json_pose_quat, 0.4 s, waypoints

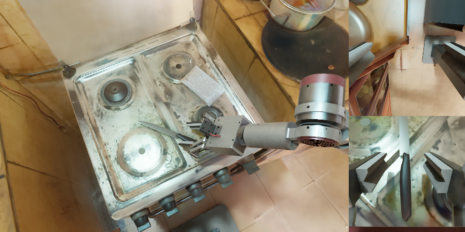R 432 -23 51, 47 39 -79, 65 -76 1, 49. L 317 465 129, -1 -1 -100, 3 -100 1, 83. Camera 272 96 680, 34 -16 -93, -43 -90 0
{"right": {"position": [0.432, -0.023, 0.051], "rotation": [0.109, -0.887, -0.329, -0.304], "gripper": 0.049}, "left": {"position": [0.317, 0.465, 0.129], "rotation": [0.004, 1.000, 0.013, -0.004], "gripper": 0.083}}

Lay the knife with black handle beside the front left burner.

{"right": {"position": [0.414, -0.035, 0.050], "rotation": [0.127, -0.873, -0.335, -0.331], "gripper": 0.050}}
